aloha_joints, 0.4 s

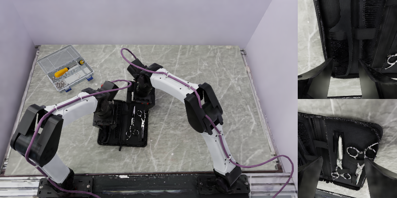R joints 40 131 108 -54 -6 43, 335 32 47, 12 22 -97, -3 -97 -23, 70. L joints -29 94 55 -41 -4 -26, 246 161 39, 20 -4 -98, -5 -100 4, 43. Camera -167 25 960, 51 -4 -86, -2 -100 4
[-0.506, 1.641, 0.968, -0.707, -0.066, -0.457, 0.49, 0.706, 2.288, 1.881, -0.935, -0.097, 0.751, 0.79]

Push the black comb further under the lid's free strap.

[-0.497, 1.657, 0.951, -0.696, -0.064, -0.446, 0.49, 0.700, 2.294, 1.872, -0.926, -0.103, 0.747, 0.80]
